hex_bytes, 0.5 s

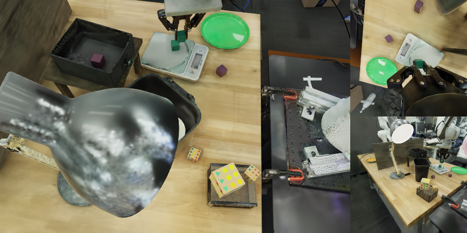R 27 583 570, 1 100 -7, -99 0 -17, 25. Camera 691, 1 90 45, 100 -2 0

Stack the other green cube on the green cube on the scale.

7B78128D180681381CFFE
